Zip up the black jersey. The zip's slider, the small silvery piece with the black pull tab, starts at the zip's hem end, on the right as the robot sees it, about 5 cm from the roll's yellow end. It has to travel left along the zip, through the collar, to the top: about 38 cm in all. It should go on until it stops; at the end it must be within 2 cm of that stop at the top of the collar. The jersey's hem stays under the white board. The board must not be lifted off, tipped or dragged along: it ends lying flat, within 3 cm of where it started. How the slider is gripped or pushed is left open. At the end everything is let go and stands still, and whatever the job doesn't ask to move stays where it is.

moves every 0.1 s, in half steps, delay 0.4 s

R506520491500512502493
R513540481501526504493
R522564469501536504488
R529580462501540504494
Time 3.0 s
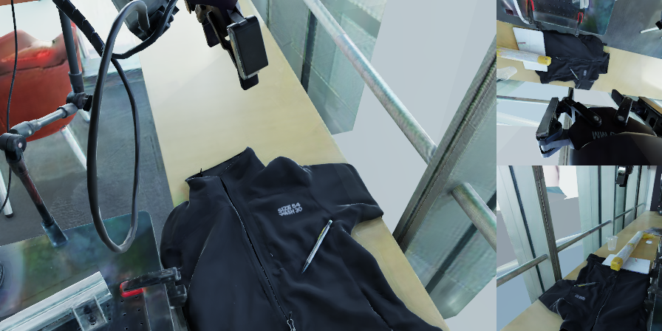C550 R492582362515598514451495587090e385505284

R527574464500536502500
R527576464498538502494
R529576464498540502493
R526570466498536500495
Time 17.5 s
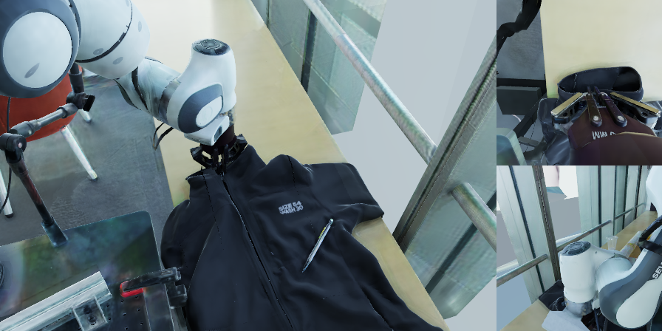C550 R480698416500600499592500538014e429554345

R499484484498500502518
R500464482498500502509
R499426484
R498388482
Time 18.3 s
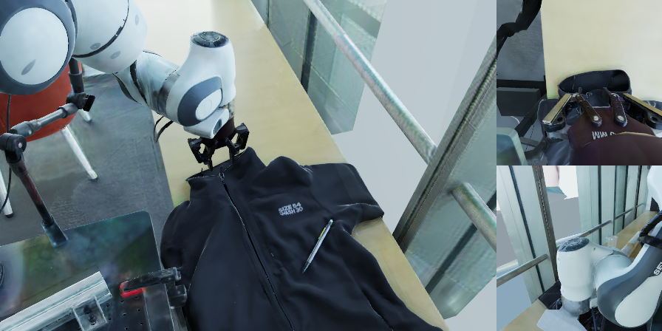C550 R480693420501600501592499539054e429552344

R486480462
R489498464
R491500467
R494496473
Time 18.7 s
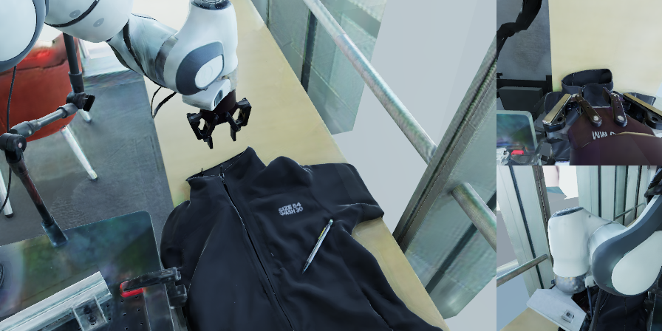C550 R481677421501600502592499538054e426543340

R496492478
R497490486
R498490492
R499494496
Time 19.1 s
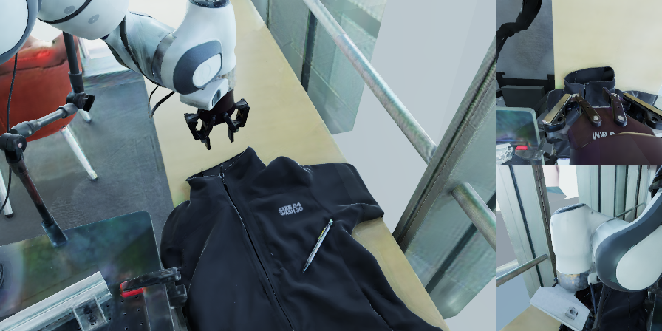C550 R480676419500600500593500538054e426541339

hold
hold
R502504502
R503504504
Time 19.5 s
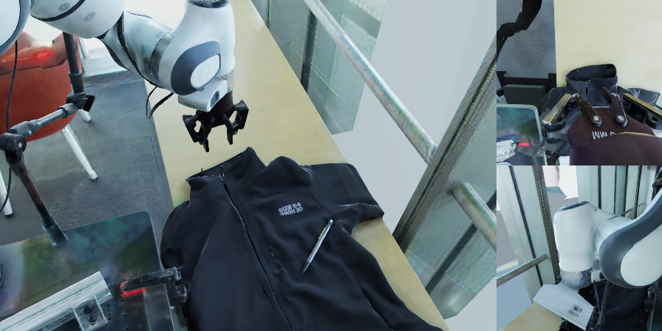C550 R479675417500600500593500538054e425539338

R503504504
R503504504
R503504504
R503504504
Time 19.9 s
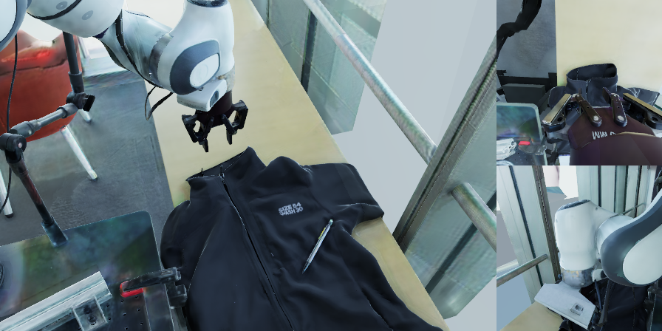C550 R479675416500600499592500538054e425539338

R503504504
R503504504
R503504504
R503504504
R503504504
R501504504
R501504506
R503502505
R503502505
R503500505
R503500504
hold
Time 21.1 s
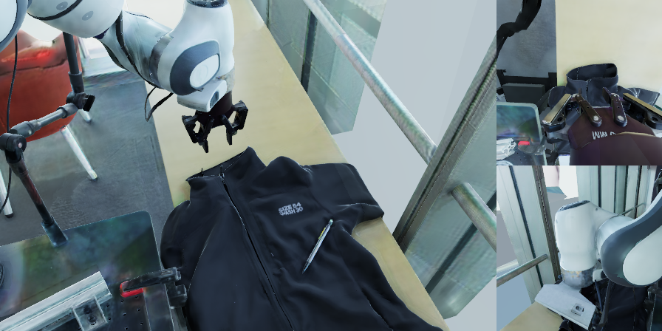C550 R479675416500600499592500539054e425539338

hold
hold
hold
hold
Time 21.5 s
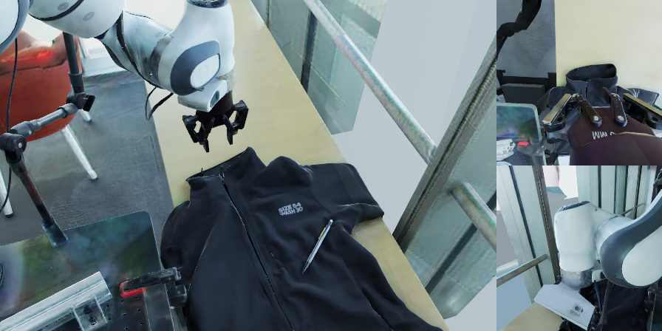C550 R479675416500600500592500539054e425539338

hold
hold
hold
hold
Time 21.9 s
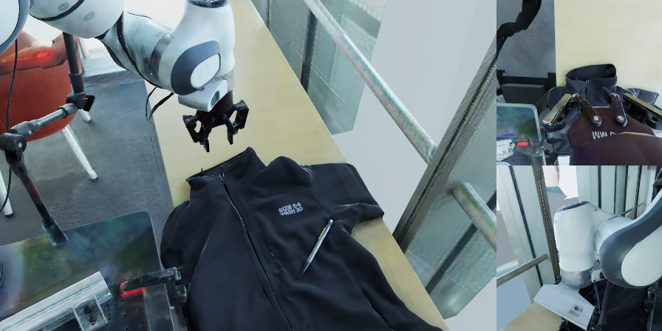C550 R479675417500600500592500539054e425539338

hold
hold
hold
hold
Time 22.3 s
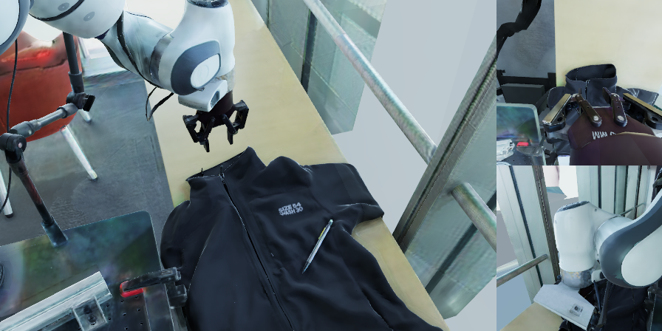C550 R479675417500600500592500539054e425539338

hold
hold
hold
hold
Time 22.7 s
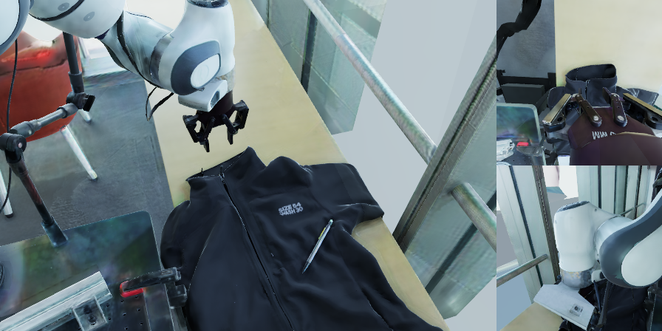C550 R479675417500600500592500539054e425539338

done
